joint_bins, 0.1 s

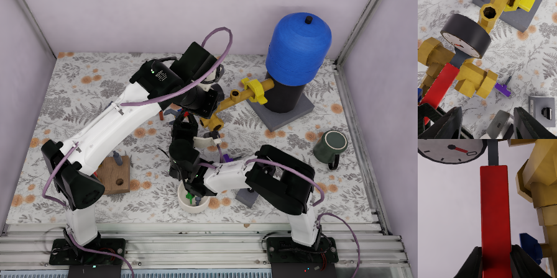R joints 64 114 59 58 68 93, 345 30 211, 100 -8 2, 3 10 -99, 18. L joints -47 108 121 -69 -2 -17, 319 -26 292, 41 -39 -83, -52 -84 14, 41. Camera -161 4 956, 49 -4 -87, -1 -100 4

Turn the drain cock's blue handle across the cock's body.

128 127 128 128 127 128 0 128 128 128 128 128 128 115
